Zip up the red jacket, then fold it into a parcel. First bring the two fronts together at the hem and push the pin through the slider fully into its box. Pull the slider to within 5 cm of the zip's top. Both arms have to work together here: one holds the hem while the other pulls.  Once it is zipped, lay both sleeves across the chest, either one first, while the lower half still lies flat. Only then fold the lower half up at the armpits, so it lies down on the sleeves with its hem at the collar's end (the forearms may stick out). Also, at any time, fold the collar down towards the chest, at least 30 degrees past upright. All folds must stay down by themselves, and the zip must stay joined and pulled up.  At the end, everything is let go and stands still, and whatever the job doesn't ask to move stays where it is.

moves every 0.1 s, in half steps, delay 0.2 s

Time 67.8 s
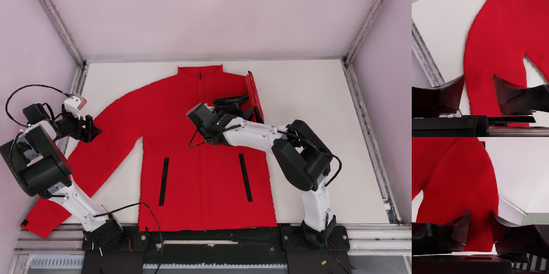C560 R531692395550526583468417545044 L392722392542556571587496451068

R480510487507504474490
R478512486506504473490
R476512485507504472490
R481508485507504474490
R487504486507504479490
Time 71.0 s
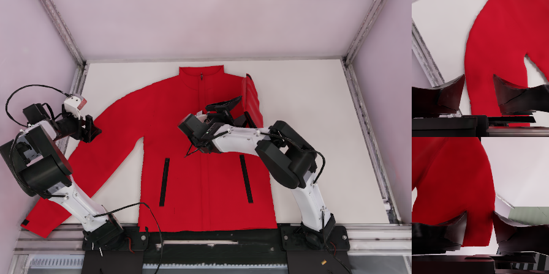C560 R526693392555513583455421542057 L392722392542556571587496451068

R498506504
R498506504
R491510495499494518500
R486512488502492533500
R484512480505490549500
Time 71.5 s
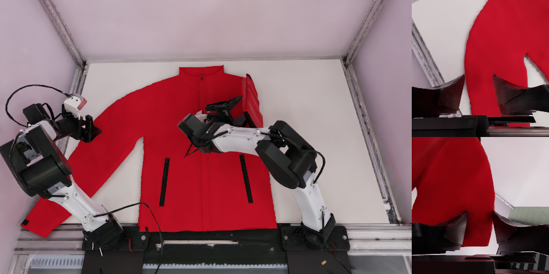C560 R526693393554513583455421542057 L392722392542556571587496451068

R480508475508490559500
R475500470512490566500
R477494467512490569500
R482496467512492569500
R484504466511492568500
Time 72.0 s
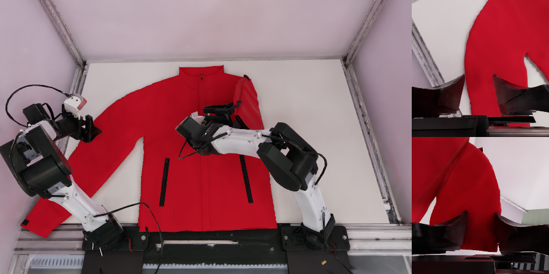C560 R523697390545525586477411538057 L392722392542556571587496451068

R483512468509492567500
R481516469511490568500
R477514471510490569500
R474512472512490570500
R470510476512490573500
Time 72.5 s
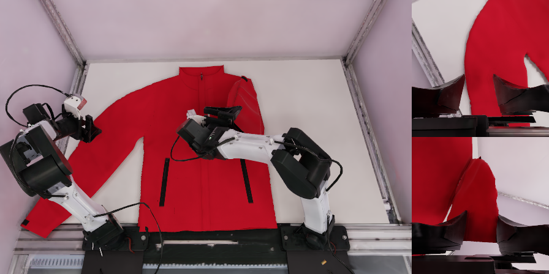C560 R521698385532534589506406534057 L392722392542556571587496451068

R470512476514490574500
R467516477512492573500
R464516478511494575500
R455526478507500575500
R452536476504506575500
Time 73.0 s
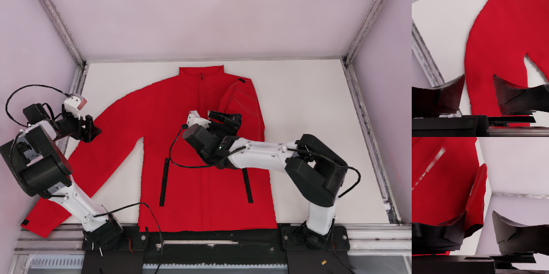C560 R518702381516538591536412530057 L392722392542556571587496451068

R449548476501510573500
R451560477499512572500
R452572480495512571500
R453584481495512568500
R454590479493512567500
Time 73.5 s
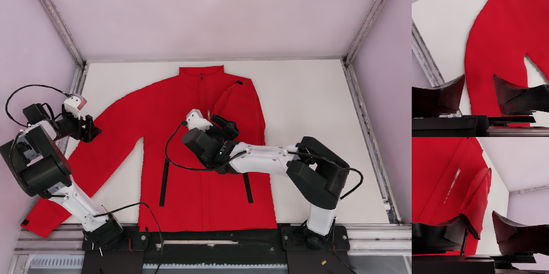C560 R512707378507540591565429526057 L392722392542556571587496451068

R453590478493512567500
R455580466494512565500
R458570452496510562500
R469548428497506546500
R480530411499504531500
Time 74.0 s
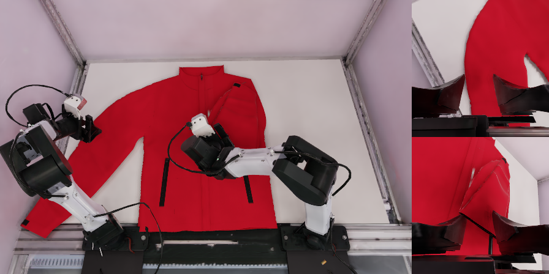C560 R506720375501545589587456522057 L392722392542556571587496451068

R491514404500502521500
R504502427502504513500
R519468424504508509500
R525438418505510507500
R549404429502508508500
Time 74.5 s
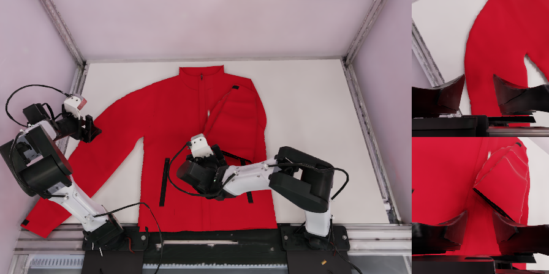C560 R500726359493548588592469524057 L392722392542556571587496451068

R565380449501506507500
R588396489500508509505
R604428507496508507505
R612468516493506501500
R594504508489502491500
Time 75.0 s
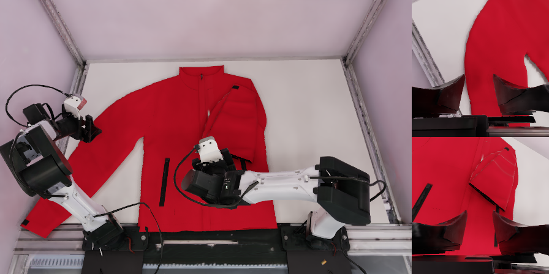C560 R508705349490546588595478522062 L392722392542556571587496451068

R584508505486496492500
R579502502487492495500
R593498506486492497500
R574498502489492499500
R570498502488490498506
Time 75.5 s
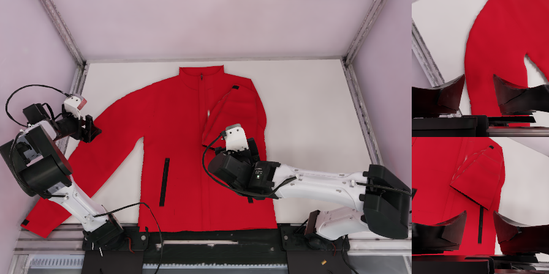C560 R525702353492551586596480521062 L392722392542556571587496451068

R572506501486488497506
R588508503484490496500
R569508499486490497500
R561506497485486498500
R563510498483484498500
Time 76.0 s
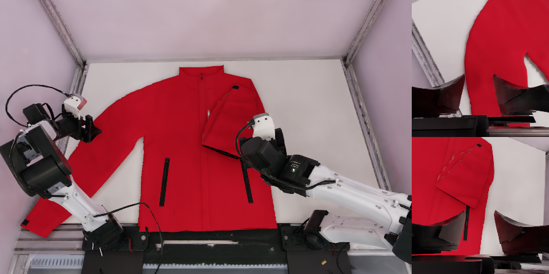C560 R541696356491553584597485520068 L392722392542556571587496451068

R577508501483486498500
R557506497487486499500
R549506495487482499506
R548506499484480500506
R565496506485482503500
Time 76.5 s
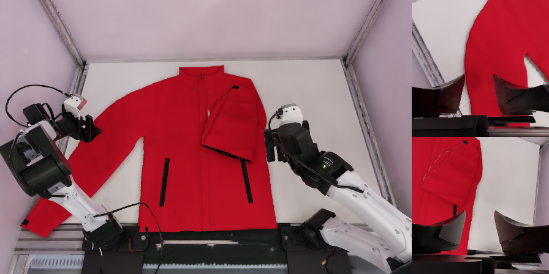C560 R555693357491559580597487521069 L392722392542556571587496451068

R545486506492482507500
R535472508495478509500
R534470509497474510500
R554466514494478511500
R540474515496480507500
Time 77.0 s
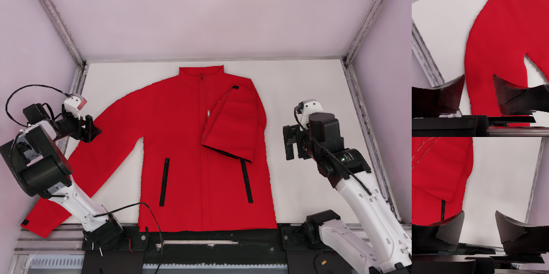C560 R570692358490566574597490522073 L392722392542556571587496451068

R532478513495476509506
R533480514495474509506
R551474515497478510500
R541476516498480508500
R526480514500476509500
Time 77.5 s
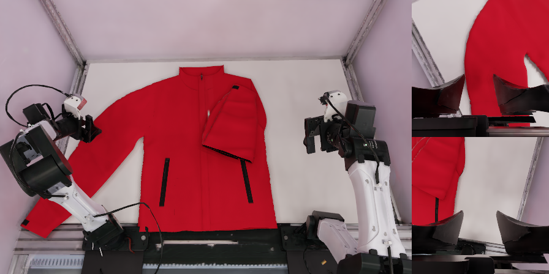C560 R586688361488570570598495521079 L392722392542556571587496451068

R517482511500478509500
R518482512502480508500
R518484512503484506500
R510486510503484506500
R506486510503486506500
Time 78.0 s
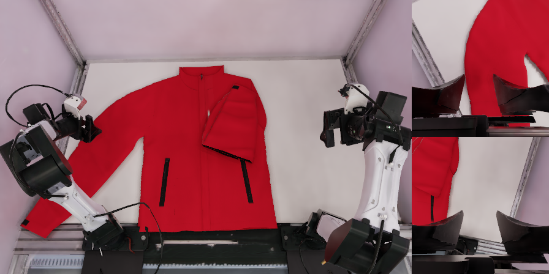C560 R594685362484572567597498526079 L392722392542556571587496451068

R505488512503488506500
R505488512503488506500
R505490512503490506500
R506490510505490507500
R501490510505490507500
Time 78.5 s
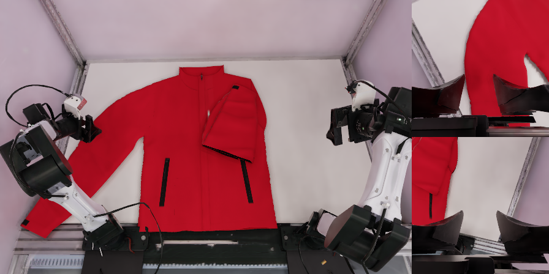C560 R598684363482574565596499528079 L392722392542556571587496451068

R497492510506490506500
R491492511506492506500
R490494510506492506500
R490494510508492507500
R490494510508492507500
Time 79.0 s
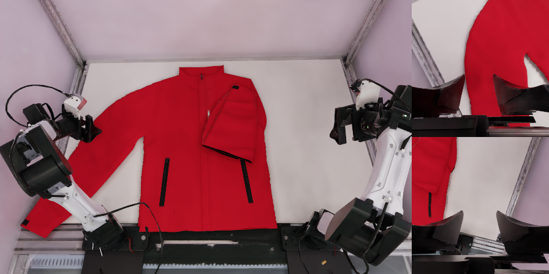C560 R599683363481574565596500529079 L392722392542556571587496451068

R492494510506494506500
R496496507505496503500
R499496506
R502496505
R503496504
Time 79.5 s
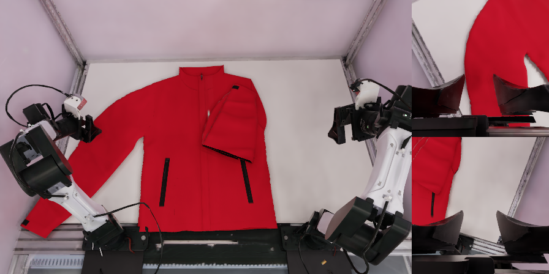C560 R598683363476572565595503532079 L392722392542556571587496451068

R503498504
R504498502
R504498502
hold
hold
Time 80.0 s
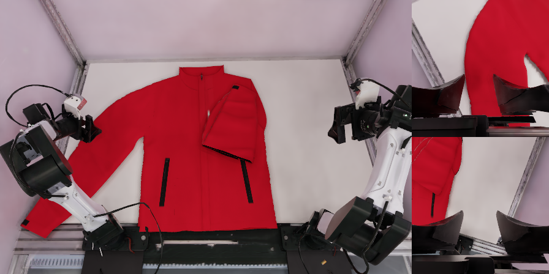C560 R598683364476571566595502532079 L392722392542556571587496451068

hold
L503518506500502500500
L506532510
L508544514500504500500
L507544508
L510534503
L511522501
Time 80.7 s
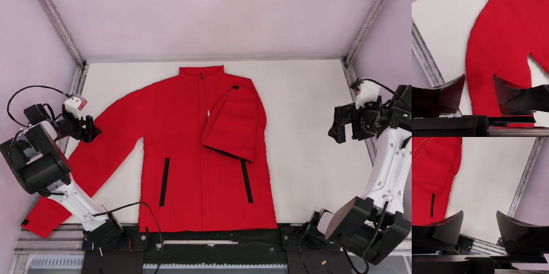C560 R598683364476571566595502532079 L391725393542556571587497451068

L511524501
L512530500
L513538498
L515540497
L514532499
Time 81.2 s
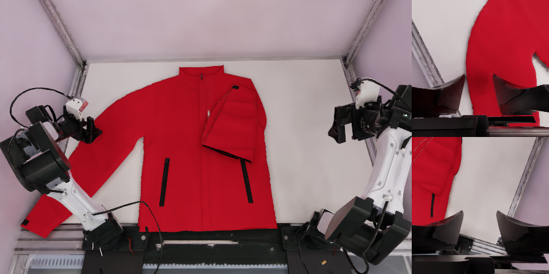C560 R598683364476571566595502532079 L391728394542556572587498451068

L512530500
L512528500
L513532498
L514530496
L515524497
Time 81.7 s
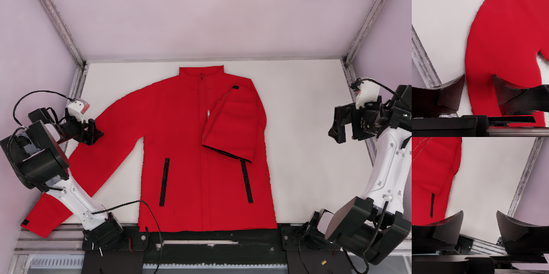C560 R598683364477571566595502532079 L390731394542556572587498451068

L513518498
L513516498
L514516496
L514516496
L514516496499502497460
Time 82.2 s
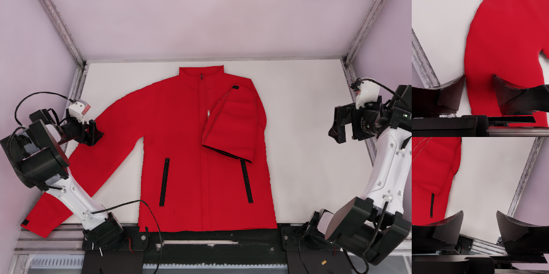C560 R598682364477571566595501532079 L390732394542556572587498451068

L511512497499502497460
L505506498500502500460
L501508498499500502460
L501508498499500502460
L501508498499500502460
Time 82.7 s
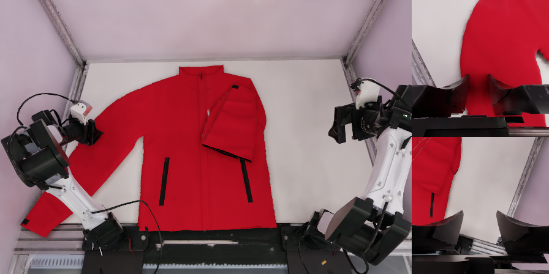C560 R598682364477571566595501532079 L392733394544555571587496450043

L499506497
L499506497
L499506497
L499506497
L499506497
L499506497
L499506497
L499506497
L499506497
L499506497
L499506497
L499506497
L499506497
L499500497
L499496497
L499490497497500505490
L499486497498500508490
L501478498498500512490
L502470496498500517490
L504462497499500522490
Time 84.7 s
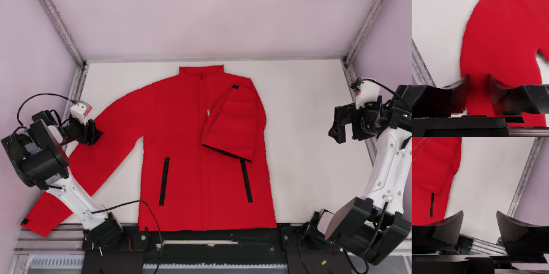C560 R598682364477571566595501532079 L392733394543555572587497450044

L502452496502500526490
L502444496503502527490
L501438498504502530490
L504436497504502530490
L506434497505502532490
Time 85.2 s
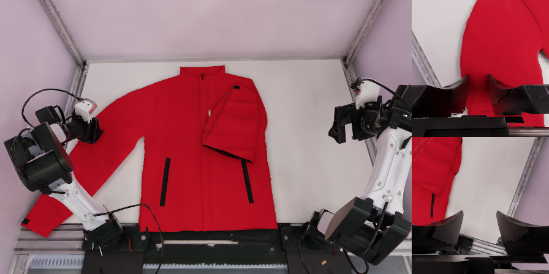C560 R598682364477571566595501532079 L394729394536561571586507450043

L507434495505502532490
L509434496505502532490
L505448496504502523490
L503460495503502515490
L498470495502502508490
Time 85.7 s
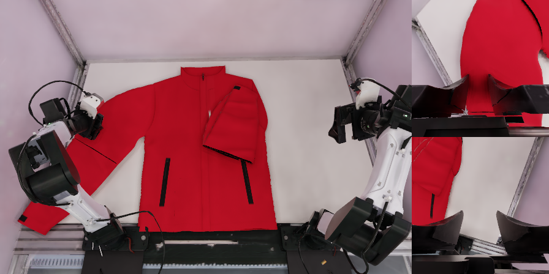C560 R598682364477571566595501532079 L396721394525566571583523450043

L497474494503502506490
L497474494503502506490
L497474494503502506490
L497476496504502505490
L498480499
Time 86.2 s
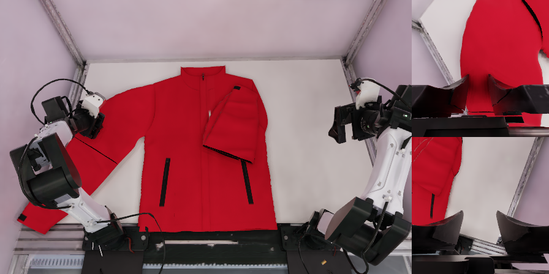C560 R598682364477571566595501532079 L396720393523567571583524450043

L500486500
L501492503
L501494503
L501494503
L501494503
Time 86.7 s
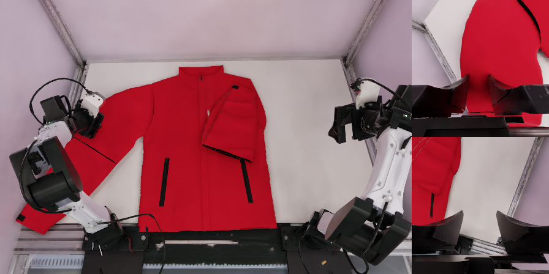C560 R598682364477571566595501532079 L396718393522566571582527449043

L501496503
L503496504
L503494504
L504496505
L503496504
L503496504
L503496504
L507490504502500501490
L509486505501500503490
L510480503502500508490
L511474501502500513490
L513468501501498519490
L515470502501496523490
L514472499499494527490
L511474497498492529490
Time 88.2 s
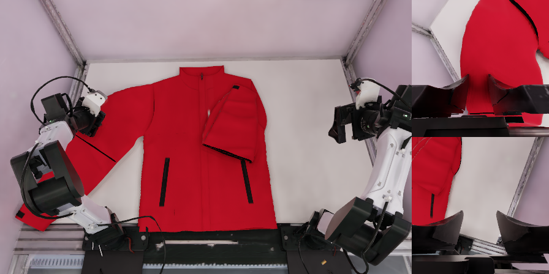C560 R598682364477571566595501532079 L398713393520566573578534448043

L509476496498490529490
L506478494498490529490
L508480493498488529490
L508480493498488529490
L508480493497488530490
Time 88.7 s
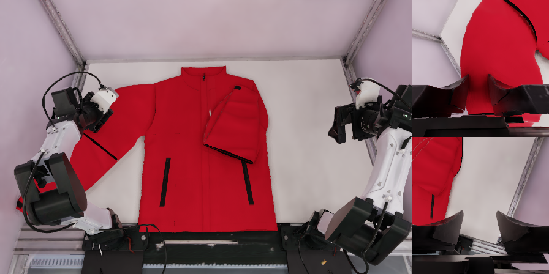C560 R598682364477571566595501532079 L403706394512567573571546447043

L508482490497486530490
L508482490497486530490
L508482490499486531490
L506482489499486531490
L506480489499484531490
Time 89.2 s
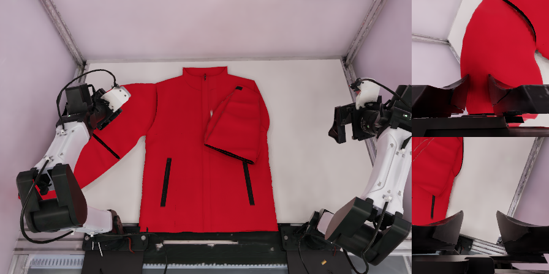C560 R598682364477571566595501532079 L409701394503567574563557446043

L504480489500484532490
L504480489500484532490
L504482489500484534490
L506482489500484534490
L506480489501484535490
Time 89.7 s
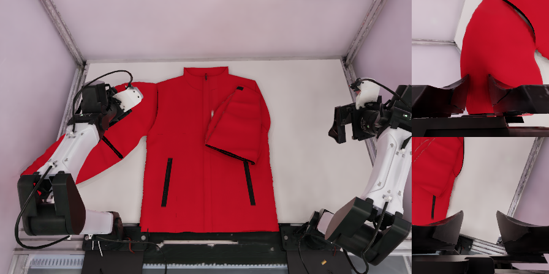C560 R598682364477571566595501532079 L415697394493566575553566447043

L506478489501484535490
L506480489501484535490
L508480490501484535490
L508480490501484535490
L509480491501484535490
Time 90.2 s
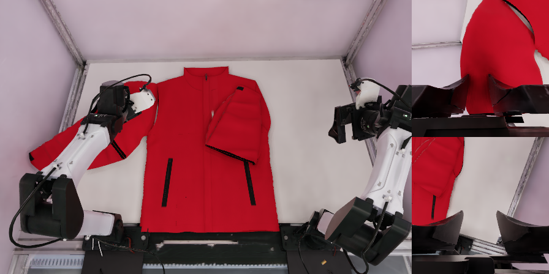C560 R598682364477571566595501532079 L421694393483562576541575448043

L508482493501482535490
L510484494501482535490
L511484492503482536490
L511484492503482536490
L513486493505482537490
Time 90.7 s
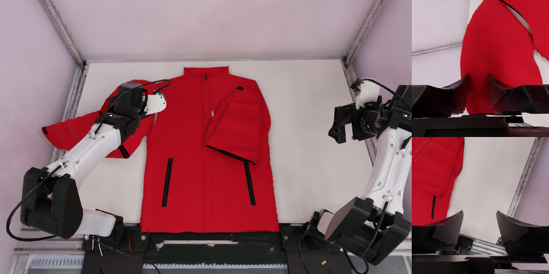C560 R598682364477571566595501532079 L428692393475558577529581448043

L513486493505482537490
L514486492505482537490
L514486492506484535490
L516488493508484536490
L516488493508484536490
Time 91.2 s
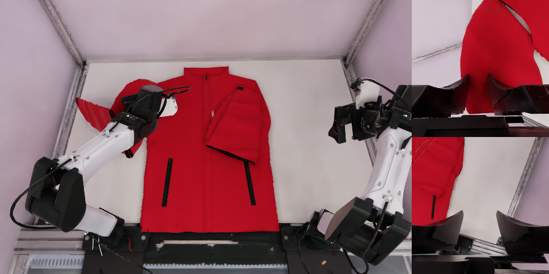C560 R598682364477571566595501532079 L435690392466553578516585449043

L517488494508484539490
L519488494508484539490
L519490494508484539490
L519490494508484539490
L519490494509484537490
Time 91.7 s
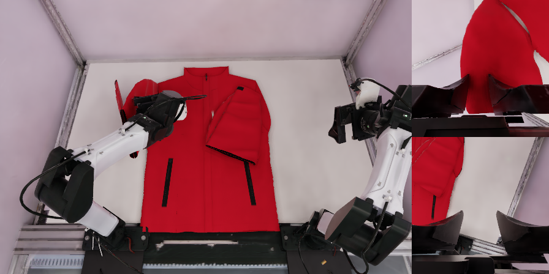C560 R598682364477571566595501532079 L442690392459546579502587450043

L519492494511486538490
L520494493511486538490
L520494493511486538490
L523494492511486538490
L523496492510486540490
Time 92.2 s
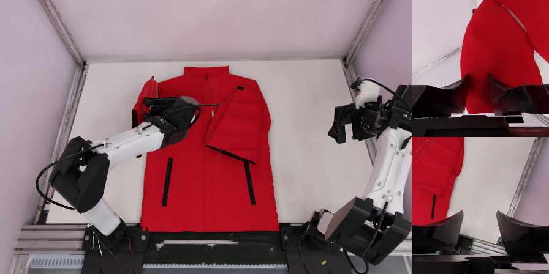C560 R598682364477571566595501532079 L448691391453539579490587451043

L523496492511486538490
L523498492513486539490
L521498491511488538490
L516498491512488536490
L513496489512488532490
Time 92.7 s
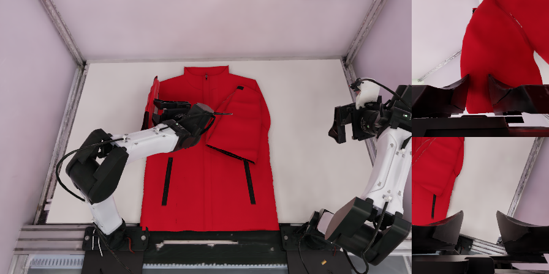C560 R598682364477571566595501532079 L455694391447529580475584453043

L506492489512486525490
L504492489512486525490
L504492489513486523490
L507494488513488526490
L508494486512488527490
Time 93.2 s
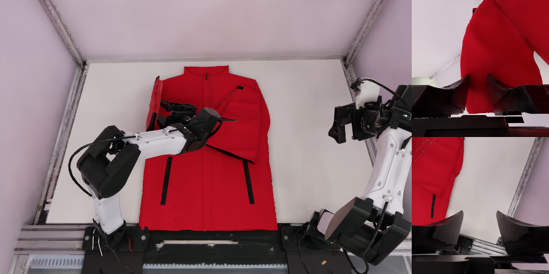C560 R598682364477571566595501532079 L458695392445524580467582453043

L503492486513486523490
L498492483512486520490
L494490481512486516490
L494488483512486516490
L494488483512486516490
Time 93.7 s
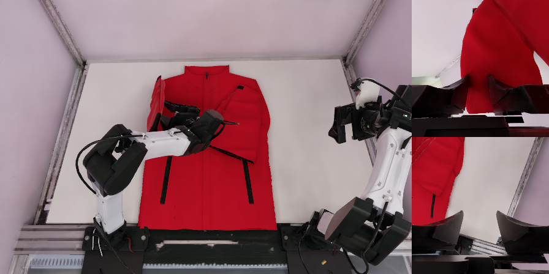C560 R598682364477571566595501532079 L460696392445521581463581454043

L494488483512486516490
L491486484512486516490
L489484487512488511490
L488482489511488509490
L485480490511488506490
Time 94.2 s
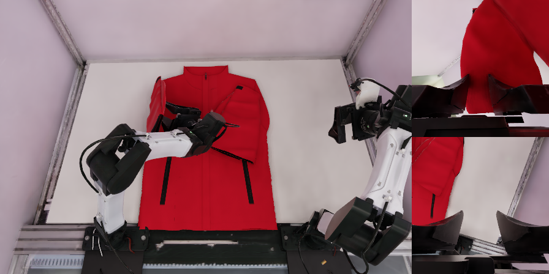C560 R598682364477571566595501532079 L461697391443518580460579454043

L485482490511490506490
L487482491510490503490
L489482491508492502490
L492488493505494503490
L493490496
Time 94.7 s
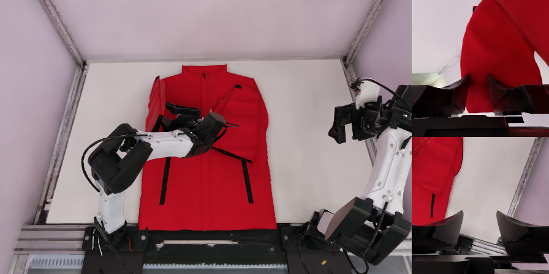C560 R598682364477571566595501532079 L460696391441514579460580456043

L496494498
L498496499
hold
hold
hold
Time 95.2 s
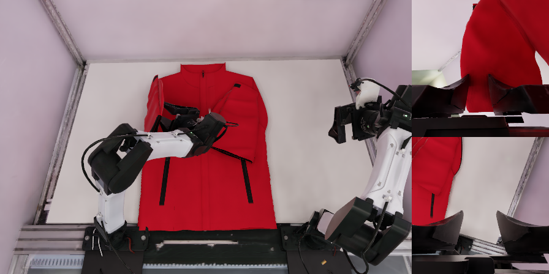C560 R598682364477571566595501532079 L460695390439512578460580456043

hold
hold
hold
L501498503498502499516
L501498503498502499516
L501498503498502499515
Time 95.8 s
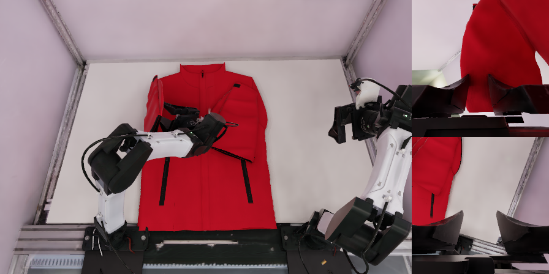C560 R598682364477571566595501532079 L460695390439512578460580456043

L503502504
L504504505498504495500
L504506505498504495500
L504508505498504495500
L504508505498504495500
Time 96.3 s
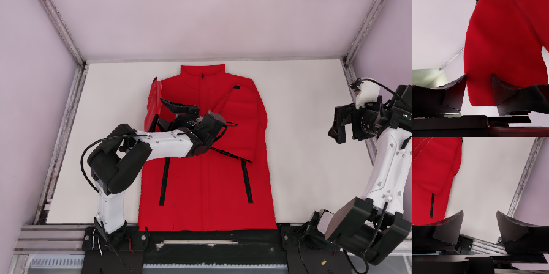C560 R598682364477571566595501532079 L459693389438511578458580456058

L504508505498504495500
L511510497503506479500
L516512491508508465500
L520512484510508453500
L526510478514508446500
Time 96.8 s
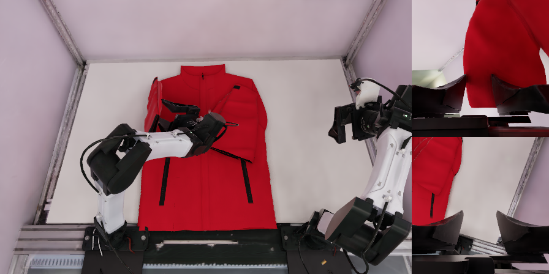C560 R598682364477571566595501532079 L459695390440514579462582457058

L530514475513510443500
L527518476514508441500
L525520475512508441500
L523524474511508442500
L524528472510508444500
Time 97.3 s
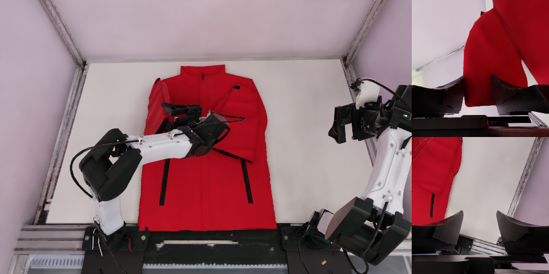C560 R598682364477571566595501532079 L464694386450525583490594466058

L523534471509510446500
L525536475510510444500
L527536476511510442500
L531532481512508441500
L535530483513508439500
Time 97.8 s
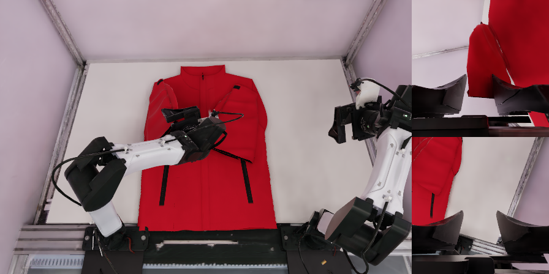C560 R598682364477571566595501532079 L466696382464533587519594472058

L536532484513508439500
L536536484513508439500
L542544482510502437500
L549552481507496438500
L554562484503492436500
